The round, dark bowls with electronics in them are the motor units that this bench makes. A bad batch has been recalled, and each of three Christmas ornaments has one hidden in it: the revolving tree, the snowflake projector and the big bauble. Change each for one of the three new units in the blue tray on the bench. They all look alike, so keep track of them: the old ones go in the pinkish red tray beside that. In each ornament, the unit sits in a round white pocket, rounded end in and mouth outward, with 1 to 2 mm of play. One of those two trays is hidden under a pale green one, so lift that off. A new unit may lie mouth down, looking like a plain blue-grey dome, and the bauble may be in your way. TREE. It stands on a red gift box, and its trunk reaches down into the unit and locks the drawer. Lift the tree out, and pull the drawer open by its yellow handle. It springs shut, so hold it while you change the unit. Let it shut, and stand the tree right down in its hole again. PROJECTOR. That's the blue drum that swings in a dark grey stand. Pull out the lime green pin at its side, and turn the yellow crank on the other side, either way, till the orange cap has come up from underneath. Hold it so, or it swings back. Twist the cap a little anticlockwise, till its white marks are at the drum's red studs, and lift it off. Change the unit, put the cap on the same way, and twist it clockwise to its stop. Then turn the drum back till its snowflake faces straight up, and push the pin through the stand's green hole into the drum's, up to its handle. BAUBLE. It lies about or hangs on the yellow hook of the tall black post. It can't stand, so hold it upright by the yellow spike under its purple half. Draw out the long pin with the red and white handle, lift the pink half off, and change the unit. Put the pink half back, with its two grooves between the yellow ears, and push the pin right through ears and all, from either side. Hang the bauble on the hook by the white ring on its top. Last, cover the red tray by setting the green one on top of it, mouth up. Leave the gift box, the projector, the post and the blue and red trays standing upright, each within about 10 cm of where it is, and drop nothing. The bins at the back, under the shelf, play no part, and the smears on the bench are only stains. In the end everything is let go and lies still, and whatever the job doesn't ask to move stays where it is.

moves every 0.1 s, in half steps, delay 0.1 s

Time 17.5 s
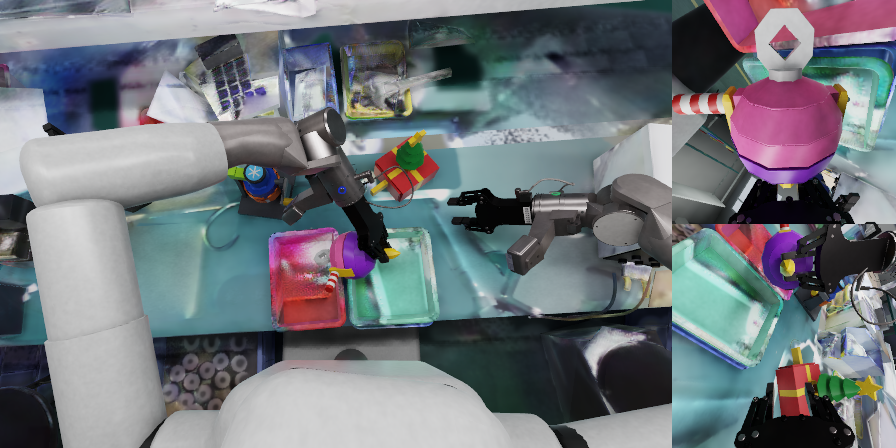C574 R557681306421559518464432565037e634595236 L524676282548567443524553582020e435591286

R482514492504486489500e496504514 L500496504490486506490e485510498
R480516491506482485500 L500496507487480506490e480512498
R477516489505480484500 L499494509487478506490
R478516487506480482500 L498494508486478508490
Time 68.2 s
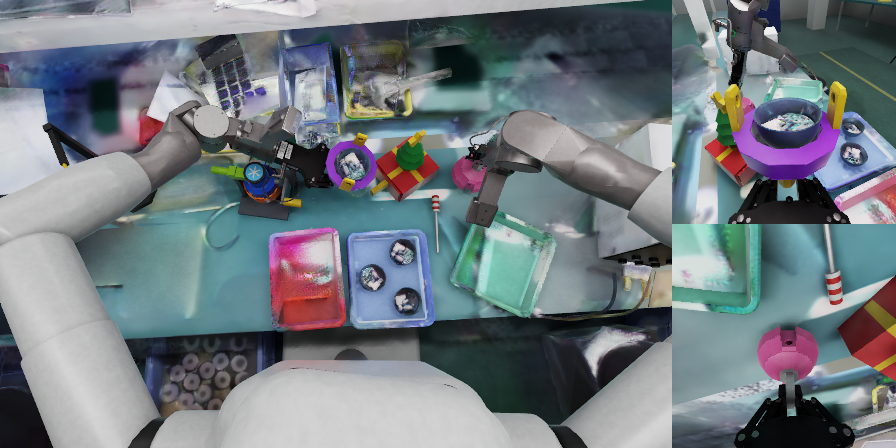C574 R580694340512594532406501533009e619597264 L505673321590536477475500403020e409608277

R501504505
R501504505
R500504507
R500504507
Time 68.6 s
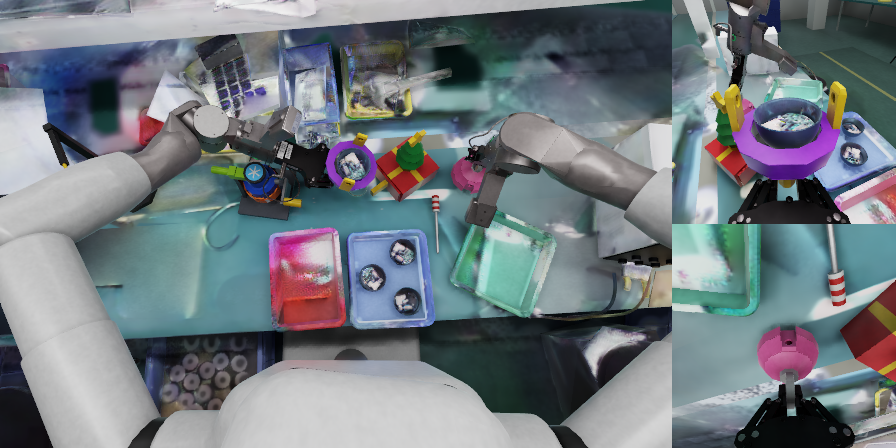C574 R581696341512594532406501533009e619597265 L505673321590536477475500403020e409608277

R500502504
R501500505
R501500505
R500502507
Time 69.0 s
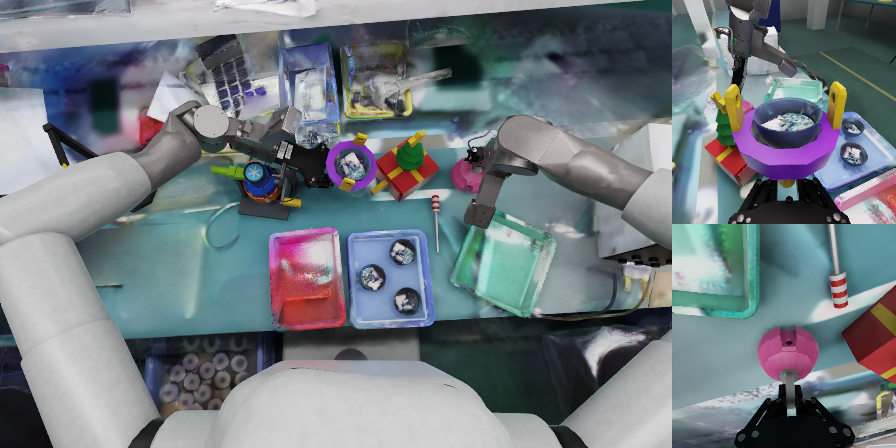C574 R581698341512594532406501533009e618598265 L505673321590536477475500403020e409608277

R499502506
R500502504
R501502505
R501502505
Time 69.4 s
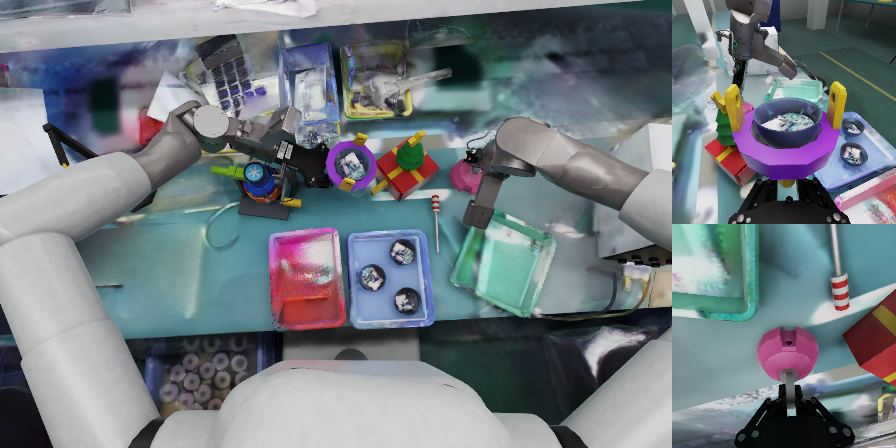C574 R581699340512594532406501533009e618599265 L505673321590536477475500403020e409608277

R500502507
R500500507
R500496507502502501522
R500496504500502500522
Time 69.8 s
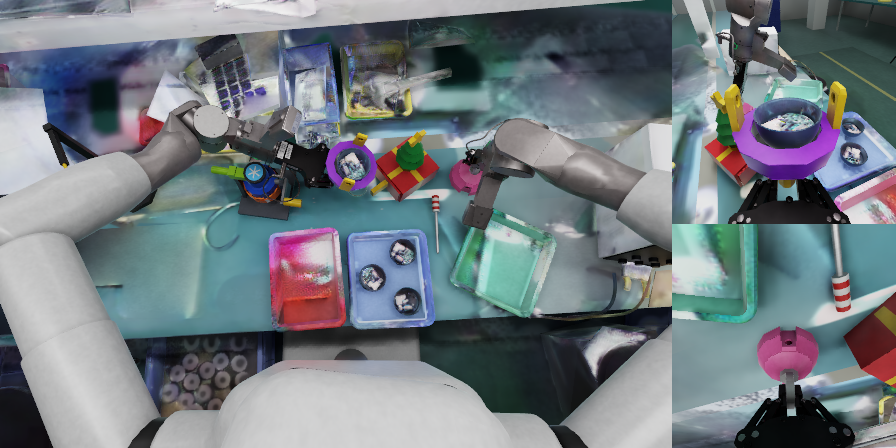C574 R581700341512594532406501533010e618599266 L505673321590536477475500403020e409608277

R500496504500502500518
R500496504502500501505
R501496503
hold
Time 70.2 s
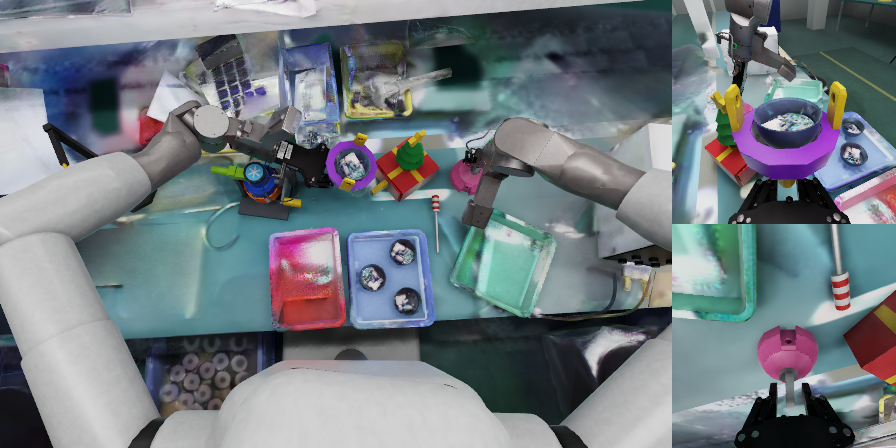C574 R581700341512594532406501534030e618599266 L505673321590536477475500403020e409608277

R499496502
hold
hold
hold
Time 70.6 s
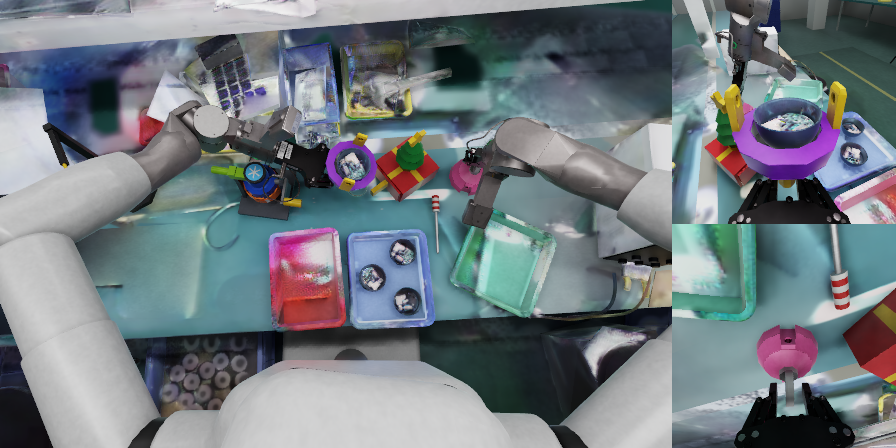C574 R581700341512594532406500534030e618599265 L505673321590536477475500403020e409608277

hold
R502476501
R500450500
R498416503
R498396503
R498384508503490502540
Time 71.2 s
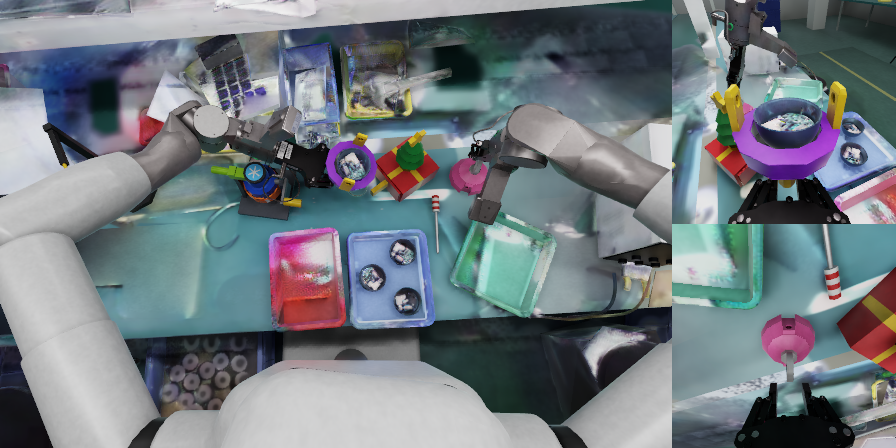C574 R581688340512594531406501534030e620595263 L505673321590536477475500403020e409608277

R498384508504478505540
R500428507502486504528
R501474505502498501510
hold
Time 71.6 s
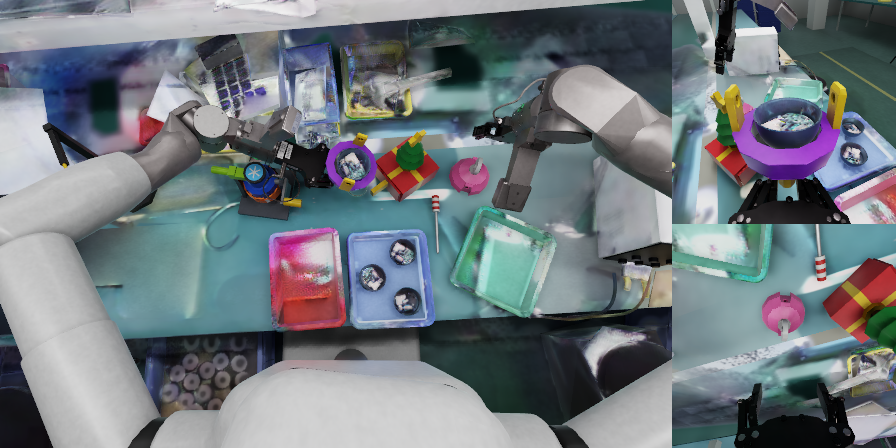C574 R580671342507594534403499525069e622590258 L505673321590536477475500403020e409608277

hold
hold
R436474495502484504500e490488510
R303420469505448512500e463462532
R212380423507418516500e440440544
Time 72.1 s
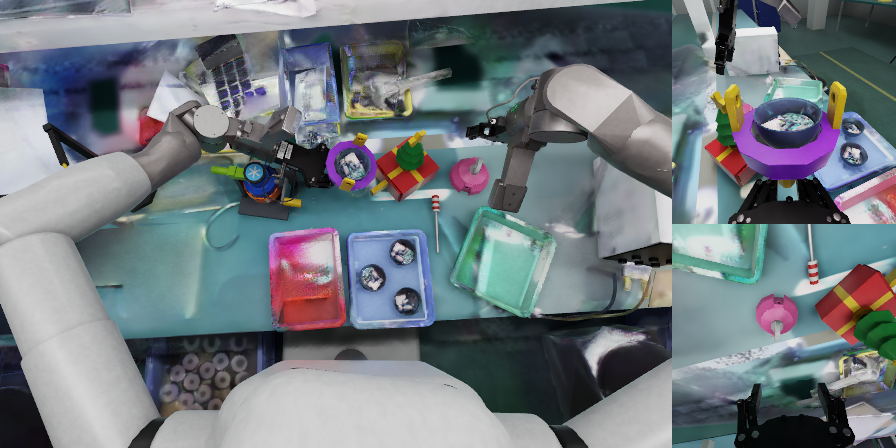C574 R577670341506594534402498522070e622589258 L505673321590536477475500403020e409608277

R316420442507444508500e459458527
R396454451503466502500e472474516
R452480472500484500500e486488508
R475488488502492501500
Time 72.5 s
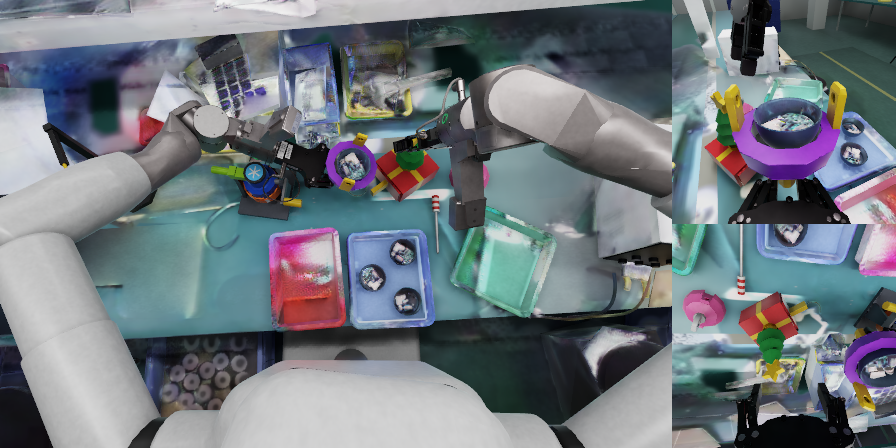C574 R536653329484593534402491481070e613581264 L505673321590536477475500403020e409608277

R500500500
hold
hold
hold
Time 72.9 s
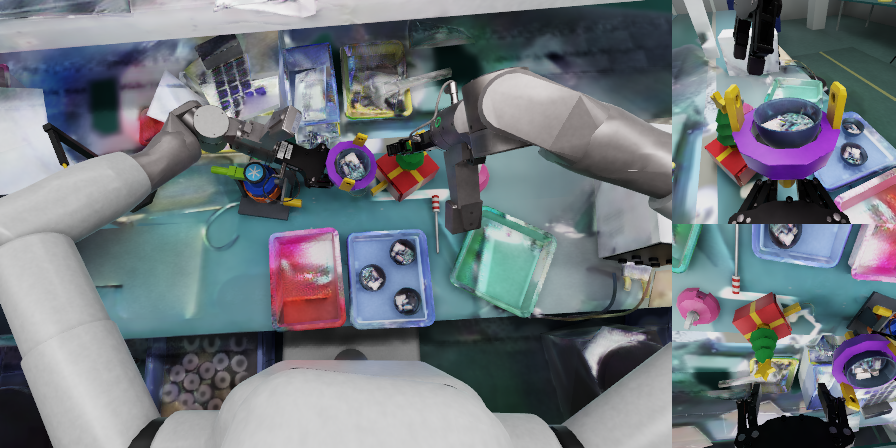C574 R534652328484592534403491479070e612580266 L505673321590536477475500403020e409608277

hold
R446486494502480504500e478494517
R345464468504444509500e438486547
R323460450502436508500e424486555
R403480467500466504500e455494529
R477498491499492502500
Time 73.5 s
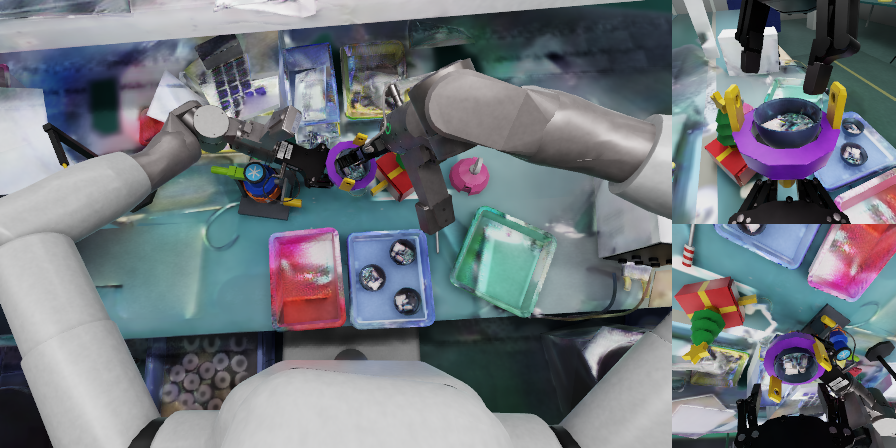C574 R510646322469591528415486450070e603578272 L505673321590536477475500403020e409608277

hold
hold
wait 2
R502508501502502501500
R502514501
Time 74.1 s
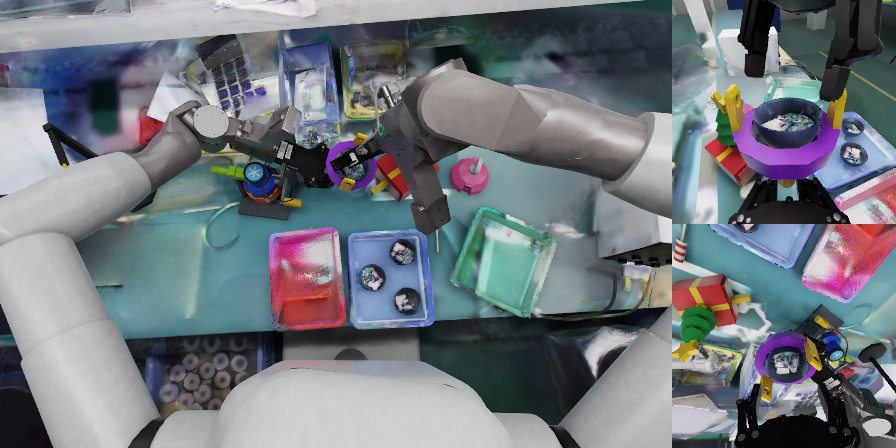C574 R508646322468590528415486449070e602578272 L505673321590536477475500403020e409608277

R501518498499502502500
R501514498
R500512500
R498510499
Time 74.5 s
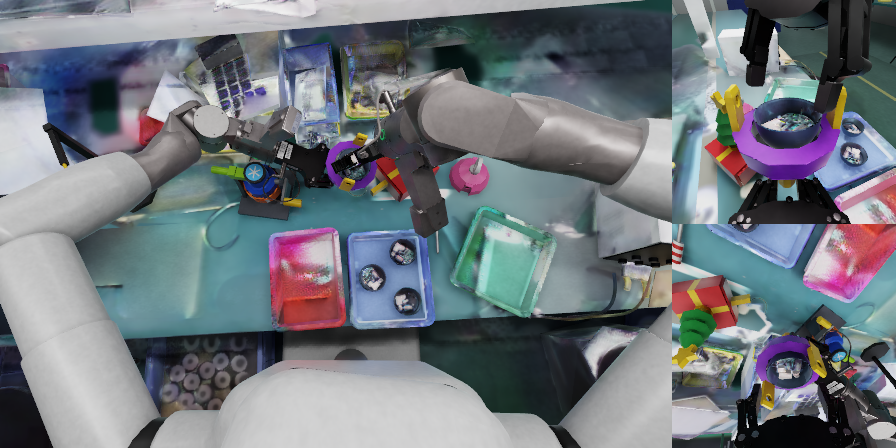C574 R509649322467590529415485450070e603580273 L505673321590536477475500403020e409608277

R498512499
R496512500
R497510498
R498508499
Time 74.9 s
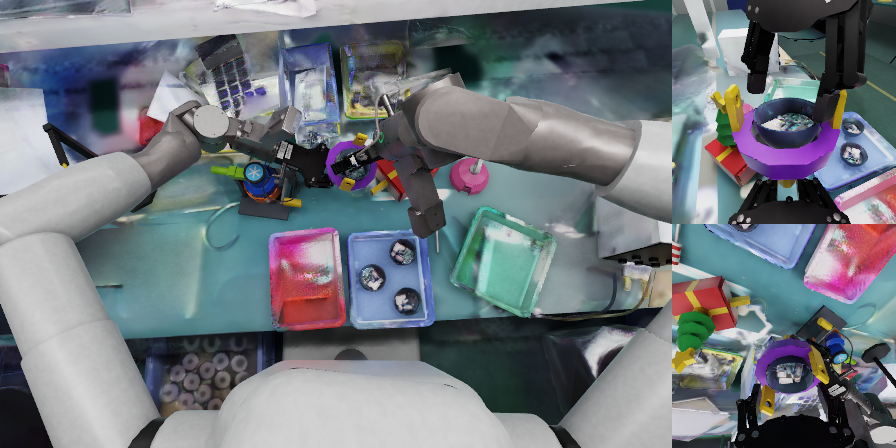C574 R508651322467590529415485450070e603581273 L505673321590536477475500403020e409608277

R497508501
R497508501
R498508499
R498508499
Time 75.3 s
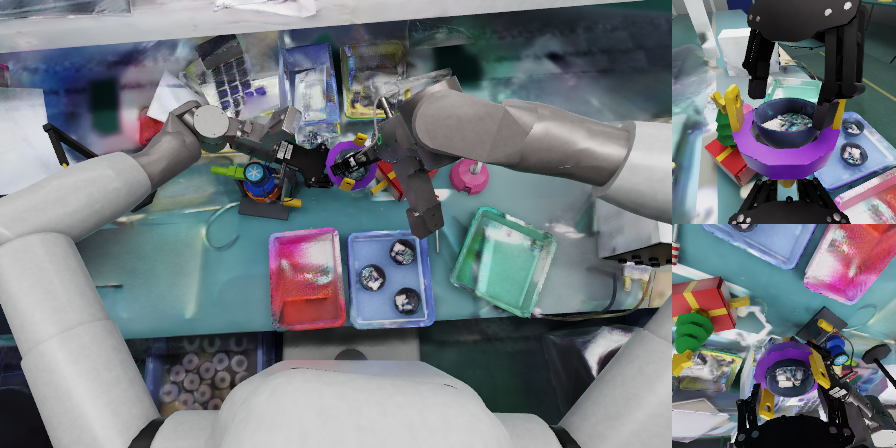C574 R508652322467590529415485450070e602581274 L505673321590536477475500403020e409608277

R498508499
R498508499
R496508500
R496508500
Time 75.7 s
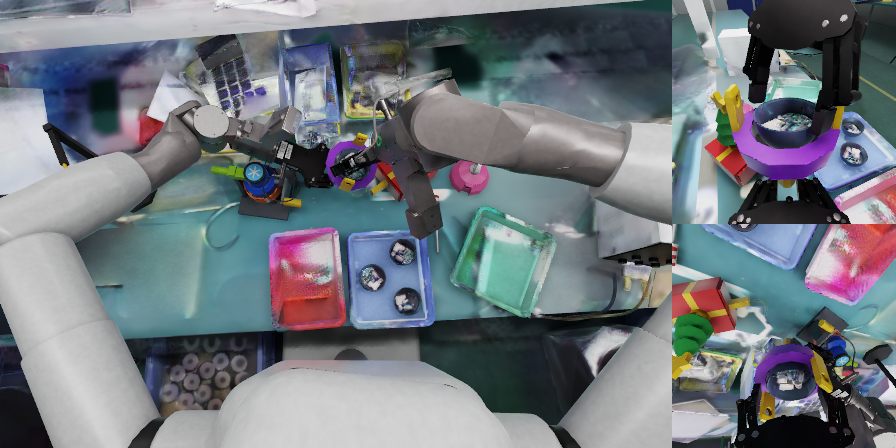C574 R508654322467590529415485450070e602582274 L505673321590536477475500403020e409608277

R498508499
R500506500
R498504499499500502460
R498502499499500502460
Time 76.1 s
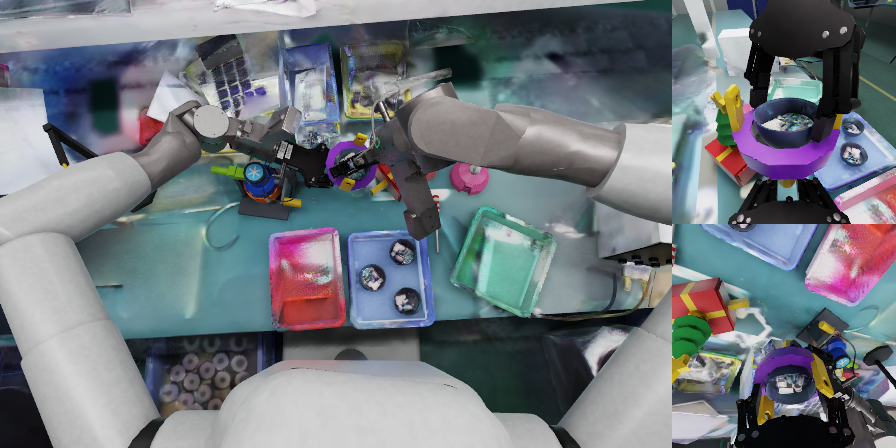C574 R507655322467590529415485450070e602582274 L505673321590536477475500403020e409608277

R500500500500500500460
R500500500500500500460
R500500500500500500460
hold
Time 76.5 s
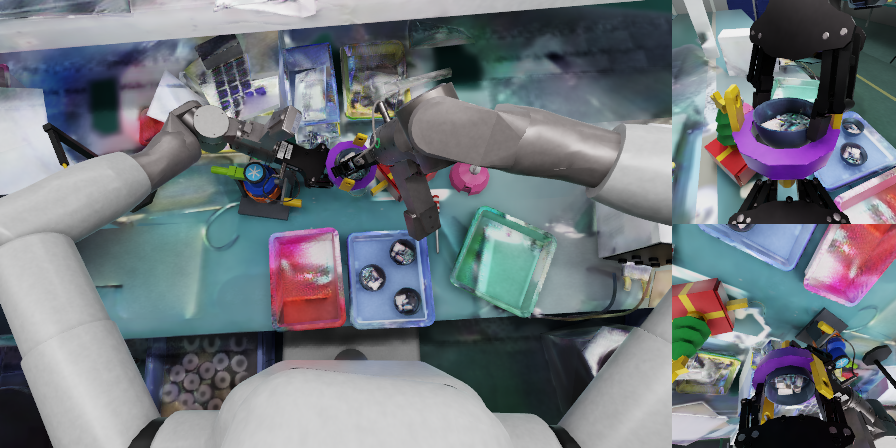C574 R507655322467590528415484450061e602582274 L505673321590536477475500403020e409608277

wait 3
R505476499
R511454497
R522422483504490498490
R531404467505480496490
R520430470505482499490
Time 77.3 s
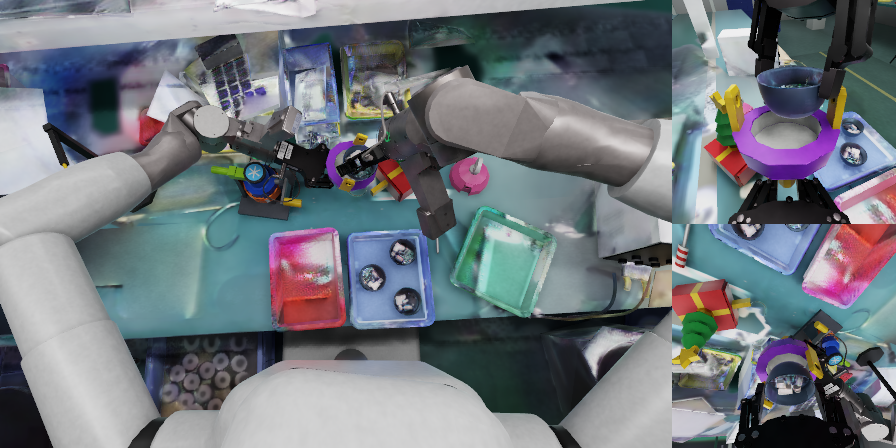C574 R511645318467591526418486445061e605579271 L505673321590536477475500403020e409608277

R510464478504488500490
R506486474501490498490
R505484475501490498490
R504484472501488498490
